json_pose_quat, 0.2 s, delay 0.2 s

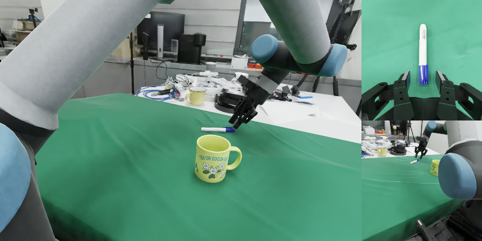R 675 -129 45, -21 45 -87, 91 42 0, 42. Camera -22 -206 352, 83 36 -42, 41 -91 4
{"arm": {"position": [0.675, -0.129, 0.045], "rotation": [0.214, -0.522, -0.814, -0.137], "gripper": 0.042}}

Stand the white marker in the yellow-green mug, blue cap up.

{"arm": {"position": [0.673, -0.127, 0.028], "rotation": [0.215, -0.523, -0.813, -0.136]}}
